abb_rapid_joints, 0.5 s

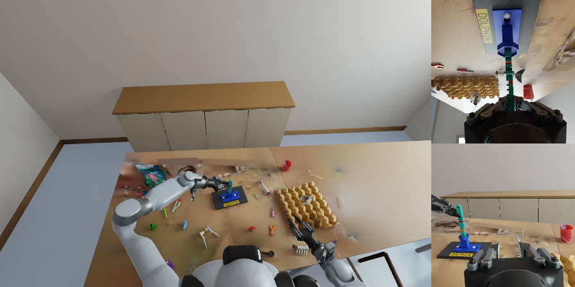R joints -148 38 75 126 59 19 -17, 345 -339 214, 91 35 -23, 35 -94 -3, 36. L joints -26 -51 81 -78 106 -1 -36, 576 -33 178, 18 -84 -51, 98 21 0, 12. Camera -54 53 1290, 66 -1 -75, -4 -100 -2
T_ROB_R: MoveAbsJ [-148.2,37.7,74.6,126.0,58.8,19.2,-16.7], vmax, fine, tool0;
T_ROB_R: g_MoveTo 36.3;
T_ROB_L: MoveAbsJ [-26.0,-50.6,81.3,-78.4,106.1,-0.9,-35.5], vmax, fine, tool0;
T_ROB_L: g_MoveTo 11.9;

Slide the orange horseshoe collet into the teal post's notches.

T_ROB_R: g_MoveTo 35.8;
T_ROB_L: MoveAbsJ [-25.0,-51.2,81.6,-77.5,106.4,0.1,-35.4], vmax, fine, tool0;
T_ROB_L: g_MoveTo 0.0;
